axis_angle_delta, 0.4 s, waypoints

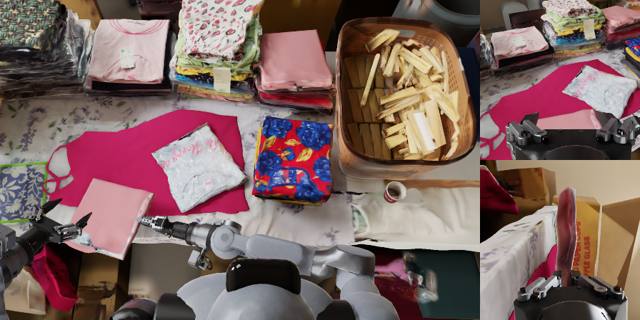R 321 345 74, 24 96 -14, 4 14 99, 13. L 291 452 277, 75 -30 -58, -37 -93 0, 90. Camera -14 29 1248, 42 1 -91, 3 -100 1

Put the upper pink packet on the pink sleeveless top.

right position: -0.3 0.9 -2.3; rotation: -0.97 0.25 -0.01 9.9; gripper: 2.6
